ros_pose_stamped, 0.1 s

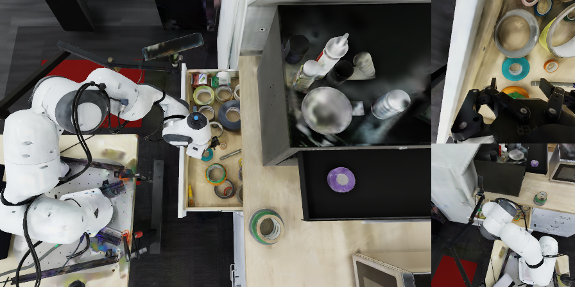R 433 266 -83, 5 -14 -99, 92 40 -1, 84. Camera 481 37 1091, 0 22 -97, 100 -1 0
pose: {position: {x: 0.4333, y: 0.2661, z: -0.0826}, orientation: {x: 0.545, y: 0.835, z: -0.044, w: 0.060}}
gripper: {position: 0.0836}

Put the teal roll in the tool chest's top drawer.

pose: {position: {x: 0.4342, y: 0.2665, z: -0.0852}, orientation: {x: 0.545, y: 0.835, z: -0.043, w: 0.061}}
